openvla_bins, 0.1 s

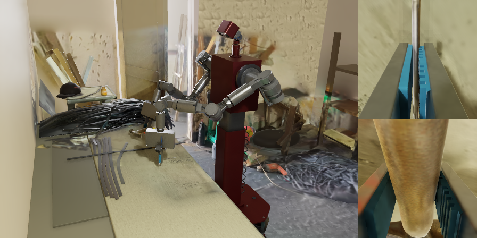R -209 66 2125, -31 95 5, 68 26 -68, 24. L -95 214 1732, -1 94 35, -98 -8 19, 4. Camera 842, 0 -94 -34

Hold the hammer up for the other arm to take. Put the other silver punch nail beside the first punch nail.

128 128 128 128 128 128 0 130 126 133 128 150 137 0
